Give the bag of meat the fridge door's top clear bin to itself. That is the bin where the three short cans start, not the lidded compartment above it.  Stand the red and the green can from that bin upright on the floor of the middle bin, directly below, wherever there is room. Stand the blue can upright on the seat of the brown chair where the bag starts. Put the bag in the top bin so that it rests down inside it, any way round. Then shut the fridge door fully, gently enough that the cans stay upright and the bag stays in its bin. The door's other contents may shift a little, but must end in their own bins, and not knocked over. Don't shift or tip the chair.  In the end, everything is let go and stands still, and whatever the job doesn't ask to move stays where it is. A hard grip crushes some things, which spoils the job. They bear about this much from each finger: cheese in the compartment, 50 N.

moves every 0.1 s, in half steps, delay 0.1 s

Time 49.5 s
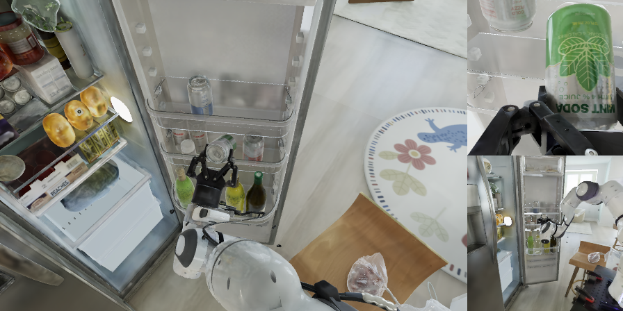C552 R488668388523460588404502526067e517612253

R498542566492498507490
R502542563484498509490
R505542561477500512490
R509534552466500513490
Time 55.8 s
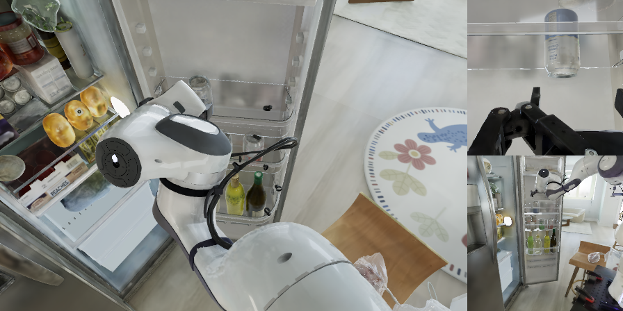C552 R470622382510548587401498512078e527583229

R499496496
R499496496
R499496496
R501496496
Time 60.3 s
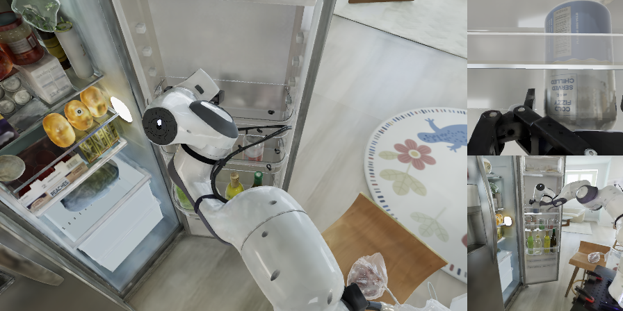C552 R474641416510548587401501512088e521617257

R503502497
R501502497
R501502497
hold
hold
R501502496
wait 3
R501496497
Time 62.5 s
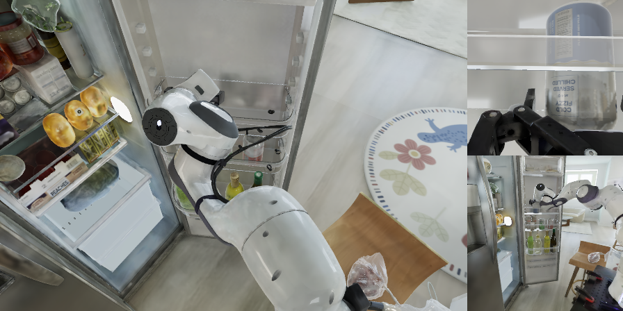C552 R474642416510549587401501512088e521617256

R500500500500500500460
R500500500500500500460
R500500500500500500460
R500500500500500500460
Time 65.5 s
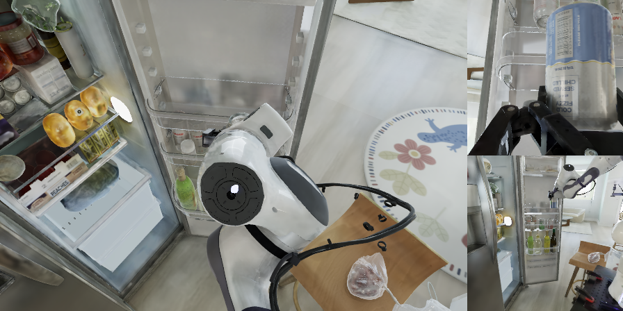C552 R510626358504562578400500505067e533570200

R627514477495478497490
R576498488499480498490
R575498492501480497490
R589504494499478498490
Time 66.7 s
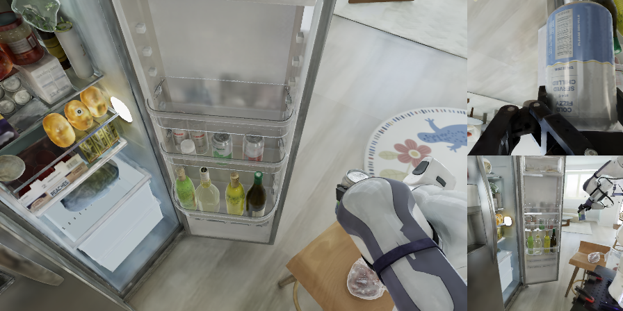C552 R568656342482573566402495480067e543570198

R552554529521462499490
R552576523528454501490
R554604516535446505490
R558630510539444504490
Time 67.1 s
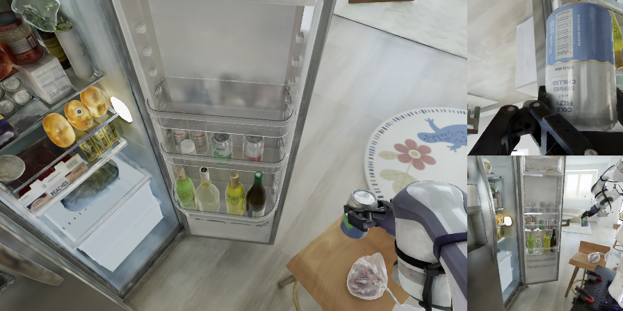C552 R574671336465567566409491460067e546573206

R561644512541444503490
R552656523539450502490e539600683
R543664534534456501490e545622687
R532672546528468497490
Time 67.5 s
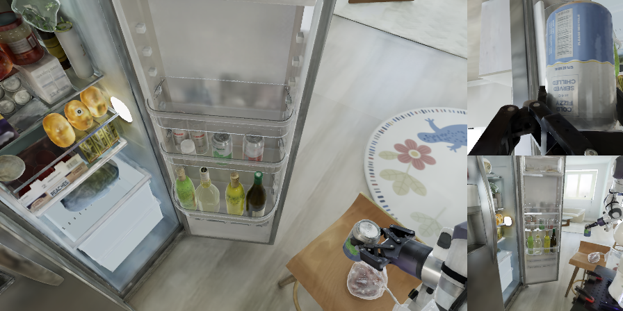C552 R581694328445553565421492440067e551582223

R522676554522474495490
R512658557517482494490
R509636558515486493490
R507596559515490495490
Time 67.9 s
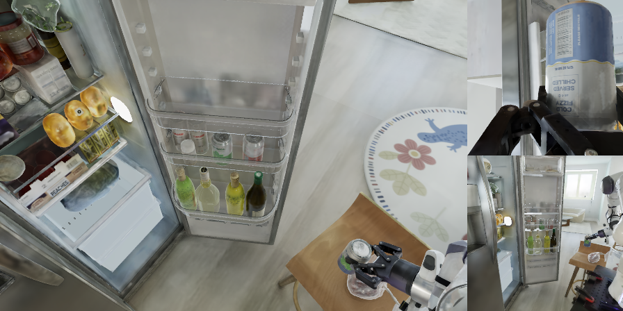C552 R582721328441551562425494434067e556596241

R506562557515492495490
R507526554515494495490
R509504552513494496490
R507490548514494498490
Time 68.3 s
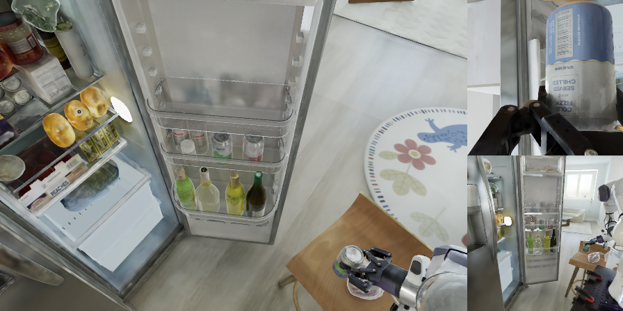C552 R583730329440552561426495433067e558604247

R505486547514494498490
R504488543514494498490
R501490542512496498490
R502494537510496499490
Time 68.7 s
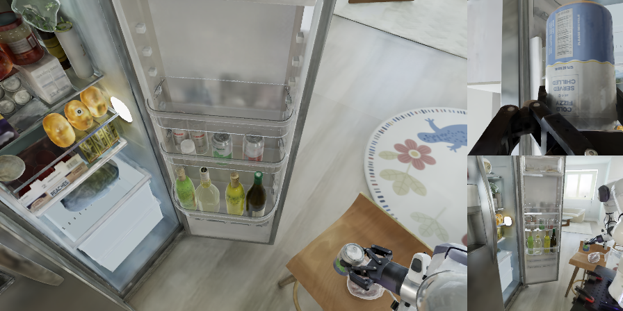C552 R583728332440550562427497432067e558605247

R501500527508496498490
R501502515
R502502506
hold
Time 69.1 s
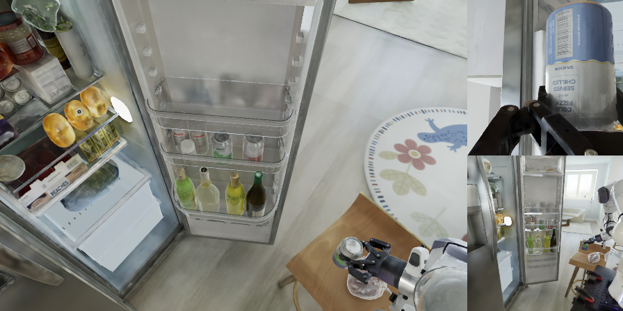C552 R583729335439549563428500430067e559606248

hold
R499496496
R499496496
R497496497
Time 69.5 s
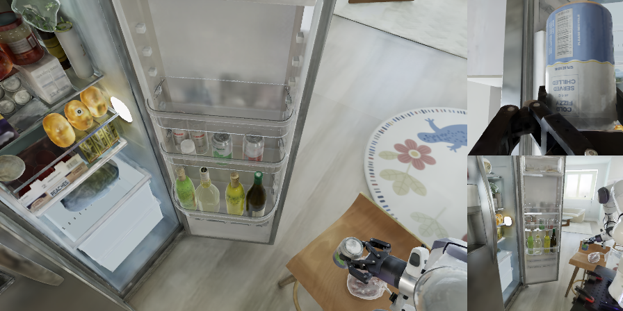C552 R583729335439549563428500430067e559608249

R497496497
R497516497
R497538497
R497584497
R499626496
R502648499
R505656503
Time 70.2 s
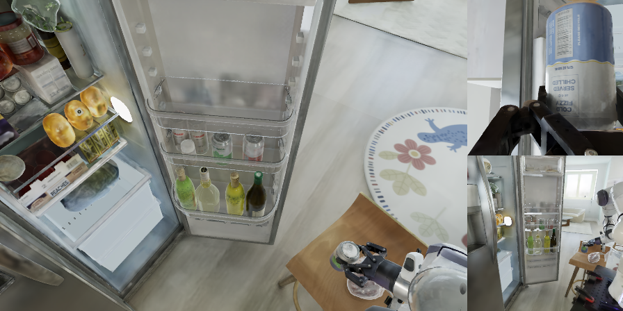C552 R582740334440548564427500431067e561613251

R506630506
R507600508
R500500500500500500490
R500500500
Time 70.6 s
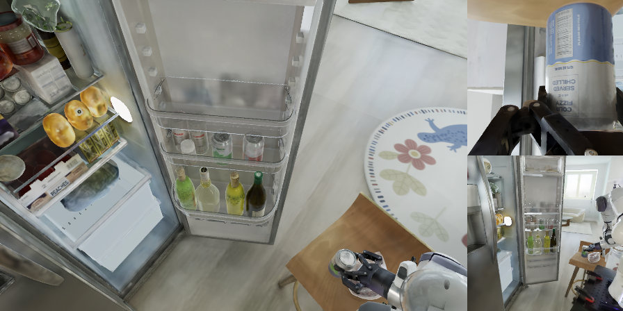C552 R585749334441549564427502432067e563620254

R494500496
R494502496
R496502495
R494484496
R494466496
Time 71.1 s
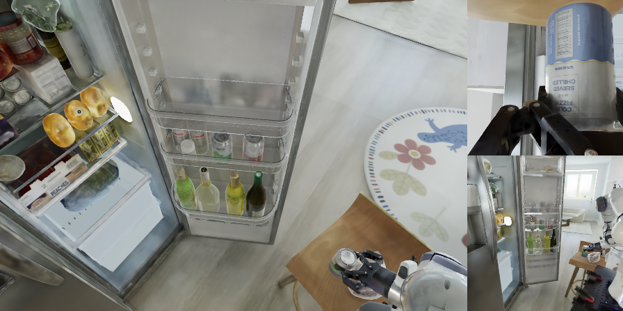C552 R585748334441548564427502432067e563620254

R486454496498512501490
R477446495496524501490
R458462493494548502490
R441482492492568501490
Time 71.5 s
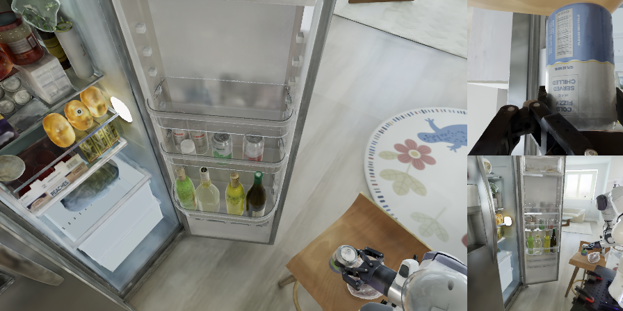C552 R584743337446546570421502438067e560616253

R434512486492564501490
R435536475489550499490e422466500
R460562469491530497490e439510520
R489582472492516496490
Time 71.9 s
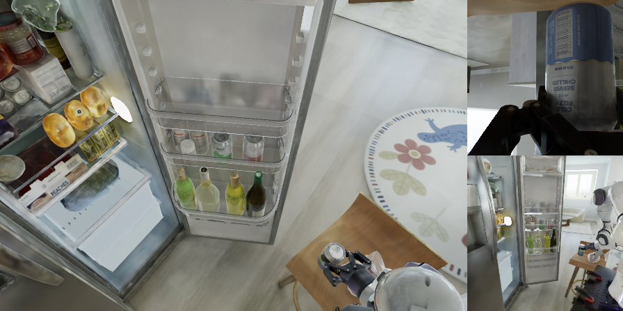C552 R574746337466546582407499463067e553612253

R508582479492508494490
R518578486494504496490e468566538
R519562494e461564536
R513550502
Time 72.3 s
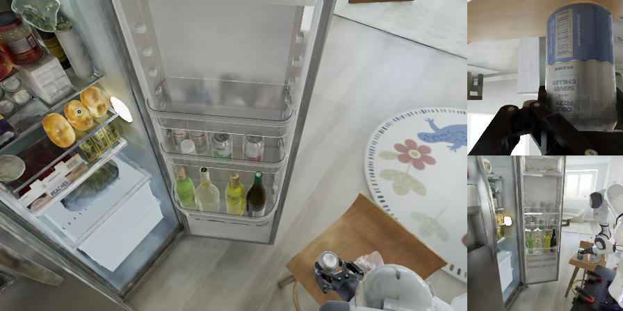C552 R574756334470547583406499467067e549617257

R504536505
R502524506
R504514505
R507510502
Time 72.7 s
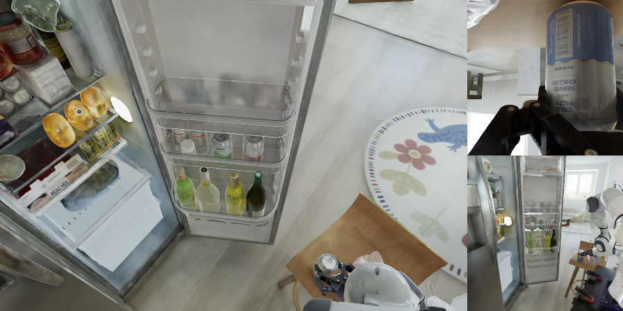C552 R574760335470548583406500466067e546621259

R506510500
R506510498
R504508499
R502508499
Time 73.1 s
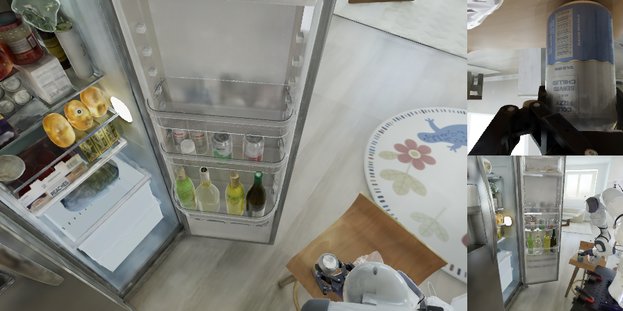C552 R575760335470548582406499466067e546621259

R501508497
R501508497
R501508497
R501508497
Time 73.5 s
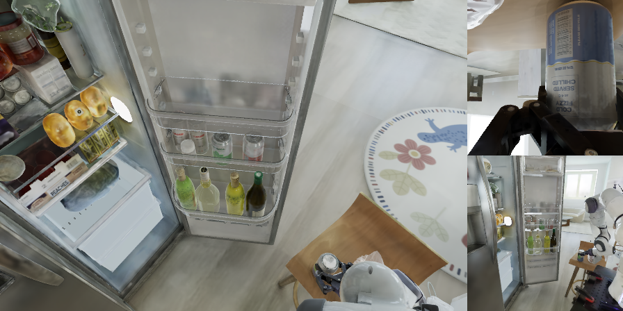C552 R575760335470548582406499466067e545622260

R501508497
R501508497499500498514
R501508497499500498512
R501508497499500498512
R501506497499500498506
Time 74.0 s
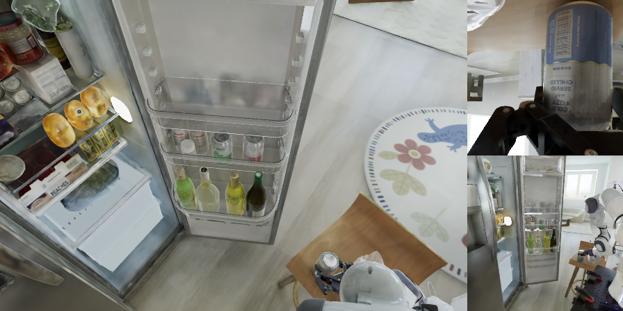C552 R575761335471549582406499467079e545622260

hold
R498494501
R499490503
R498490501
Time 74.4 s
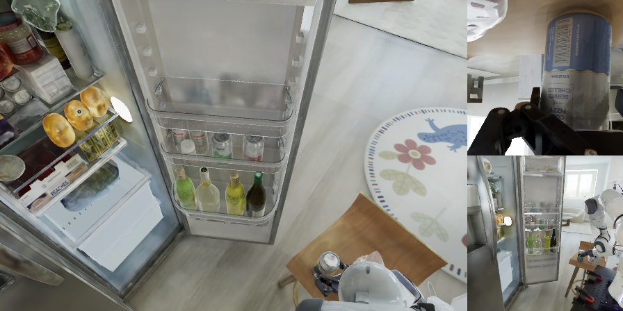C552 R575762335470549582406500466079e545623260

R498492501
R497492499
R497492499
R501472491
R503454484
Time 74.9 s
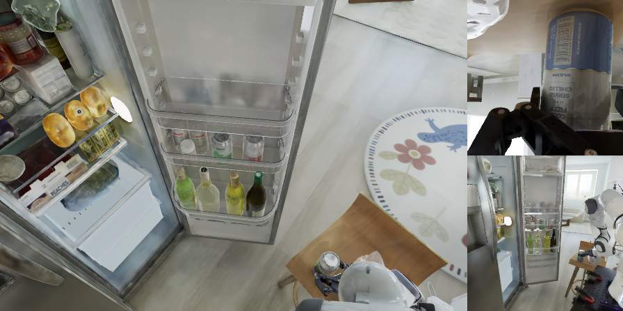C552 R575761335471549582406500466079e544622260

R509414463e474428471
R514380445e466398454
R524368427491496499500
R528366417485494501500
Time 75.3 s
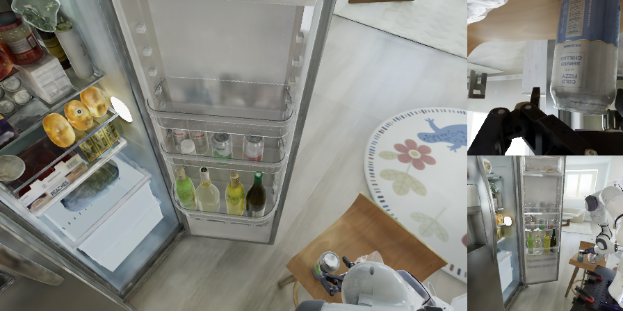C552 R580750332473550582406503467079e542614256

R559390403469492495500
R588414391456492489500e491408435
R616434384446490484500e495428447
R630444384439490480500
